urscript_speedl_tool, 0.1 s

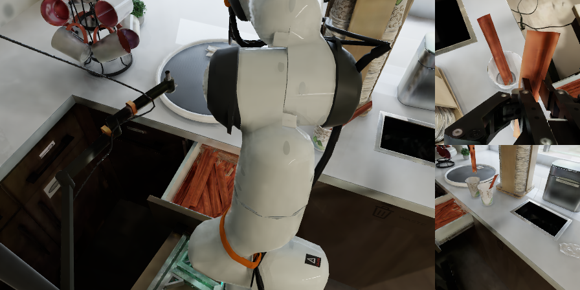R 247 566 723, 42 80 -42, -71 1 -70, 17. Camera 855, -1 78 63, 100 1 0

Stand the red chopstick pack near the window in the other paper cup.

speedl(in_tool([0.021, 0.008, 0.016, 0.03, 0.06, -0.03]), a=5)
rq_move(255)
